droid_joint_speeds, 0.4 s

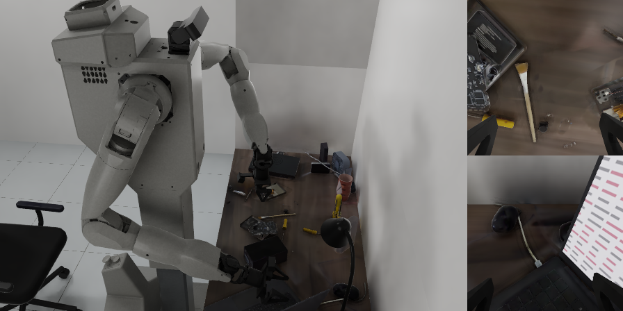R joints 26 -3 -1 97 -4 -1 0, 452 -246 115, 94 -1 -35, -1 -100 0, 89. L joints 56 61 -109 -109 -48 -13 52, 347 256 116, 0 1 -100, -17 99 1, 89. Torso joints -114. Base. Camera 376 -1240 1334, -8 82 -56, 100 10 0

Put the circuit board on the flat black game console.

[0.00, 0.00, 0.00, 0.00, 0.00, 0.00, 0.00, 0.01, -0.24, -0.26, 0.33, 0.04, 0.03, 0.03, 0.24, 0.01, 0.000, 0.000, 0.000, 0.000]
